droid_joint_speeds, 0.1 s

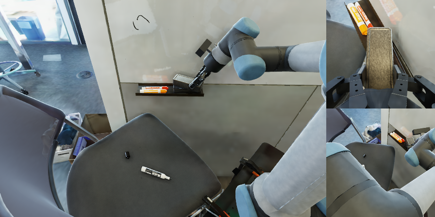R joints -218 -90 120 -136 -64 -57, 539 -118 187, 46 19 -87, 38 -92 0, 47. Camera 129 414 648, 55 -48 -68, -65 -76 0

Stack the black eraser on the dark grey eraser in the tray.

[0.00, 0.02, -0.01, -0.01, 0.00, 0.00, 0.91]
